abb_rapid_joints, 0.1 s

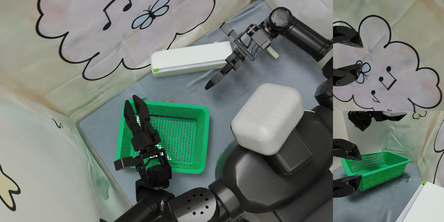R joints -18 -44 21 -93 -115 80 -5, 308 -71 174, -9 90 -44, 12 -42 -90, 33. L joints -65 80 -133 -143 73 -72 28, 393 205 347, 97 -26 -1, -16 -62 77, 39. Camera 142 247 1434, 14 -10 -98, -58 -81 0
T_ROB_R: MoveAbsJ [-18.5,-43.9,20.6,-93.3,-115.4,79.7,-5.0], vmax, fine, tool0;
T_ROB_R: g_MoveTo 33.2;
T_ROB_L: MoveAbsJ [-64.9,79.7,-133.3,-143.3,72.5,-72.2,27.9], vmax, fine, tool0;
T_ROB_L: g_MoveTo 38.7;

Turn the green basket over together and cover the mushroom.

T_ROB_R: MoveAbsJ [-28.5,-41.6,32.1,-84.8,-117.2,79.3,-1.2], vmax, fine, tool0;
T_ROB_R: g_MoveTo 33.8;
T_ROB_L: g_MoveTo 40.2;
